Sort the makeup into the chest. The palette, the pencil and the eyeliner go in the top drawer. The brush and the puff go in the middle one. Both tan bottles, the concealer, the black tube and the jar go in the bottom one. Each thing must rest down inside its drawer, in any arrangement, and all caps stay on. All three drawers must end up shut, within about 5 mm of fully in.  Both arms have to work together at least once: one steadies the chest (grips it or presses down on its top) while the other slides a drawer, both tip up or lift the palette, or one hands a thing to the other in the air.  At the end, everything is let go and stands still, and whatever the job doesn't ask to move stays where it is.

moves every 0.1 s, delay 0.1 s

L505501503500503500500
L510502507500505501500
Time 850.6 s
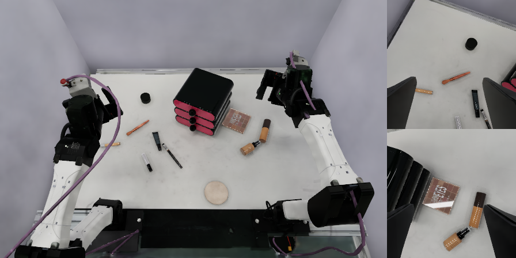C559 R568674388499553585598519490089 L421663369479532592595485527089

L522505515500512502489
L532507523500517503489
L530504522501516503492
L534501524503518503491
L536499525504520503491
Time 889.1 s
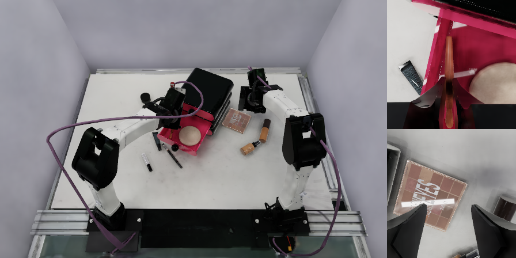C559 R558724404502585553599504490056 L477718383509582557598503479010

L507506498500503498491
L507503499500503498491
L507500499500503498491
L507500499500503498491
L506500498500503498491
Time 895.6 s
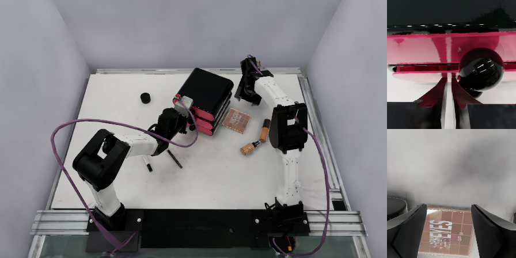C559 R559728419517587546592504460056 L491718391543538582588502452008

L501490507503500498500
L501490507503500498500
L501490507503500498500
L501490507503500497500
L500490506502500498500
L500492505502500498500
L501493504
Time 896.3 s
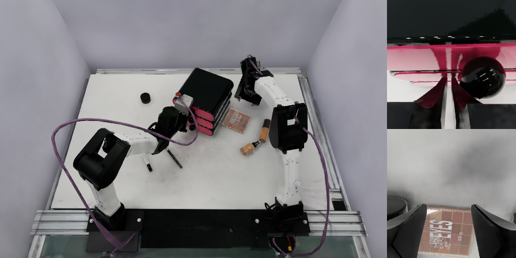C559 R559728419517587546592504460056 L491717393544538582588502452008

L501494502
L501494502
L501494502
L501494502
L501494502
L501494502
L501494502
L501495502
L501496501
L501496501
L501497501
L501497501
L501497500
L501497500
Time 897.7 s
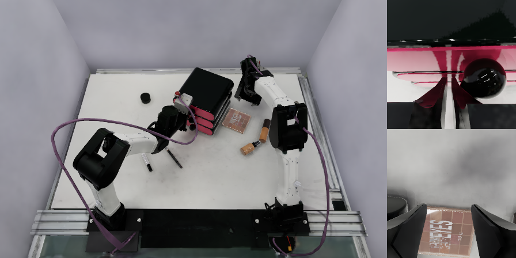C559 R559728419517587546592504460056 L491717394544537582588502452008

L501498500
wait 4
R499508500 L497500493
R498515499 L494500486
R498524499500499500500 L488492476497500502500
R497528500 L483487466494500505500
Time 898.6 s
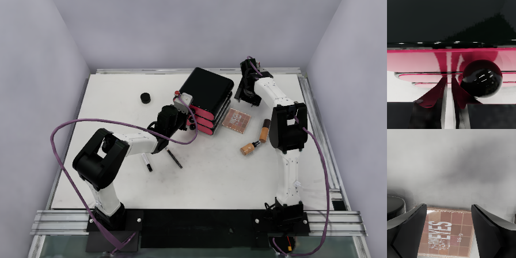C559 R559730418517587545592503460056 L491714394544534583588502452008

R496523503 L484487457487500508540
R496518505 L484497452480499512540
R496514505 L487511452474499515532
R496516503 L493523461476500513505
R496519501 L489534471479499512500
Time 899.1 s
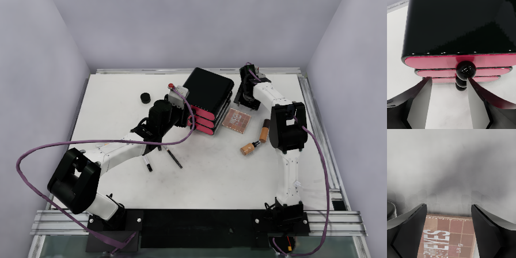C559 R559736418516587546592504460056 L489694386545533583588501452049

R495516499 L486543478482497511500
R494513497 L487542482485498510500
R492510491 L490535485488498508500
R489507486 L491531486489498507500
R487502483 L492529487490499507500
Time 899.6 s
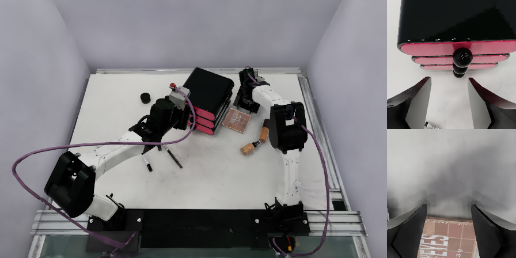C559 R559740416516587546592503461056 L488697382543543580588501452050

R486500481 L494525489492499506500
R487500481 L495521492494500505500
R488499482 L496517494495500503500
R489499481 L497513496497500502500
R489499482 L498508498
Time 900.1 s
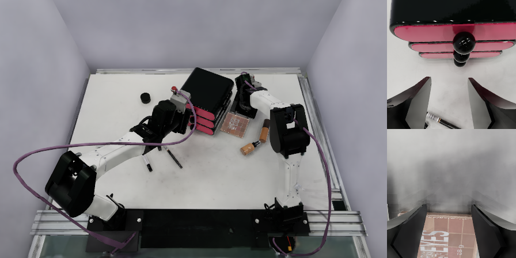C559 R555740409515588546593504463056 L487702379540550577588502453050

R489500481 L500502500
R489500481 L501498501
R489501480501503500500 L501497502
R489501479501503500500 L501498502
R490501478501503499500 L501498502
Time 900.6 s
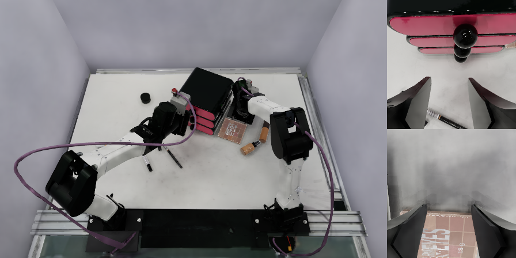C559 R550739401514588546593504464056 L486704379539552576588502453050

R489501477501503499500 L501498502
R489502476501503499500 L501498501
R488502476501503499500 L501498501
R489502475501504499500 L501498501
R489502475501504498500 L501498501
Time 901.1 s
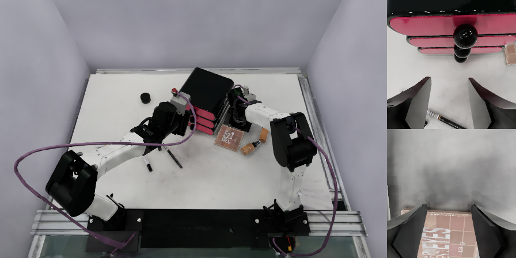C559 R546739391513587547593505464056 L486704379539552576588502453050

R489502475502504498500 L500498501
R489503475503504497500
R490503475504504497500
R490503476504504497500
R490502476505504497500
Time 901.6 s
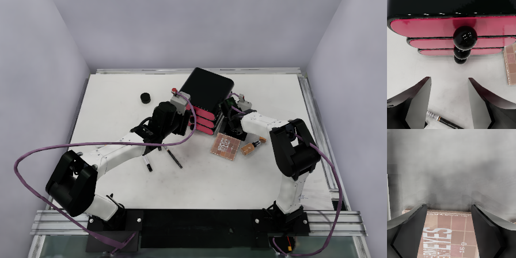C559 R540739381514586548593504465056 L486703379540551576588502453050

R489502475506504496500
R489502474506504496500
R488502473506504495500
R488503474506502496500
R488503475507500496500
